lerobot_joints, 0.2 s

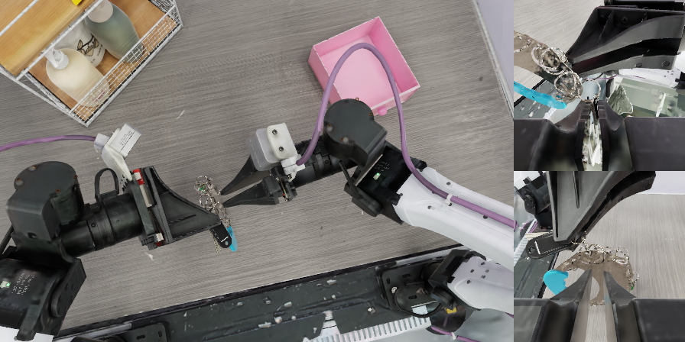R joints 36 86 43 33 -61 -6, 215 32 210, -12 99 -8, 99 12 -5, 16. L joints -22 63 46 -22 50 -53, 189 67 238, 16 -90 -40, -3 -41 91, 7. Camera 141 5 764, 18 -4 -98, -22 -98 0
{"right_j1.pos": 36.1, "right_j2.pos": 85.5, "right_j3.pos": 42.6, "right_j4.pos": 32.9, "right_j5.pos": -60.6, "right_j6.pos": -5.8, "right_grip.pos": 18, "left_j1.pos": -22.4, "left_j2.pos": 63.5, "left_j3.pos": 46.5, "left_j4.pos": -21.7, "left_j5.pos": 50.3, "left_j6.pos": -52.8, "left_grip.pos": 8}

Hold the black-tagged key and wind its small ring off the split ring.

{"right_j1.pos": 35.4, "right_j2.pos": 91.7, "right_j3.pos": 36.8, "right_j4.pos": 68.8, "right_j5.pos": -65.2, "right_j6.pos": 13.9, "right_grip.pos": 19, "left_j1.pos": -22.4, "left_j2.pos": 63.5, "left_j3.pos": 46.5, "left_j4.pos": -21.7, "left_j5.pos": 50.3, "left_j6.pos": -52.8, "left_grip.pos": 0}
